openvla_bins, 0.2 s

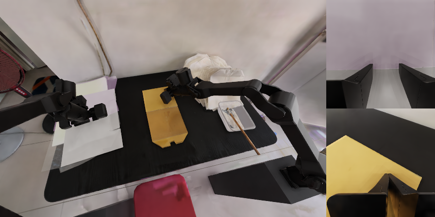R 16 -110 696, -63 -12 77, 64 -63 43, 0. L -346 54 574, -4 29 96, 94 -30 13, 34. Camera 530, 1 -56 -83

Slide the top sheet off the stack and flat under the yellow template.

128 128 128 128 128 128 0 133 132 125 128 128 128 103
